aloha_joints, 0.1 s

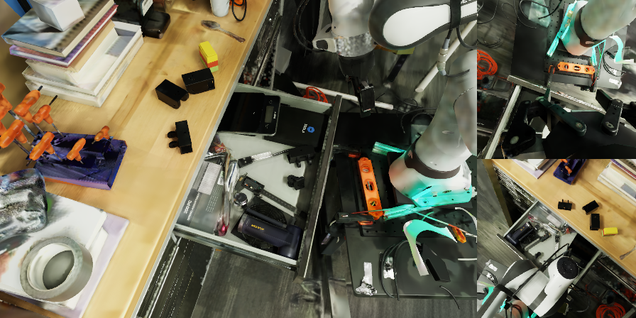R joints -5 -41 -15 -161 -7 101 -24, 211 -74 411, -32 15 -93, -15 97 21, 85. Camera 466 479 1037, 4 -51 -86, -100 -8 0
[-0.090, -0.723, -0.264, -2.802, -0.119, 1.755, -0.418, 1.00]

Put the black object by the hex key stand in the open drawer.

[-0.072, -0.651, -0.268, -2.751, -0.110, 1.784, -0.426, 1.00]
